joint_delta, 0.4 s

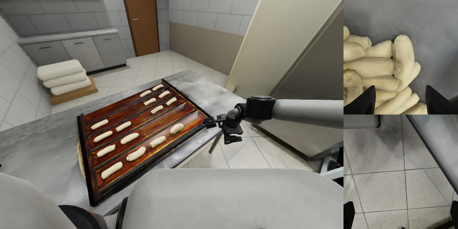R joints -55 74 -73 -140 -7 57 -57, 361 -192 123, 3 -2 -100, 100 -1 3, 89. L joints -89 108 -113 -81 49 34 -42, 87 609 138, 1 2 -100, -1 -100 -2, 46. Torso joints 680. Base. Camera 64 59 568, 69 0 -72, 0 -100 0

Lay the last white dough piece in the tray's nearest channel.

L502499496500500498497499 B500500500
